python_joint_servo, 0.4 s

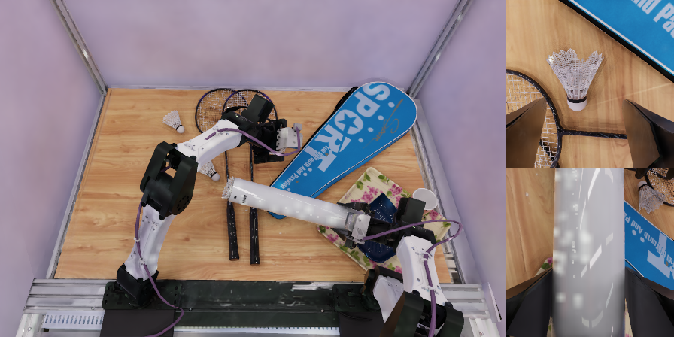R joints -20 51 19 -40 -71 -102, 196 -222 103, 44 84 -32, 83 -25 50, 64. L joints -36 130 107 -33 21 58, 438 -45 77, 21 -60 -77, -95 7 -31, 74. Camera -162 14 982, 50 0 -86, 1 -100 1
right.servo_j([-0.351, 0.886, 0.328, -0.691, -1.237, -1.780])
right.gripper.move(0.064)
left.servo_j([-0.626, 2.264, 1.861, -0.579, 0.375, 1.018])
left.gripper.move(0.074)

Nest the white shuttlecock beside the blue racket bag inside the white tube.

right.gripper.move(0.043)
left.servo_j([-0.628, 2.272, 1.906, -0.574, 0.377, 1.014])
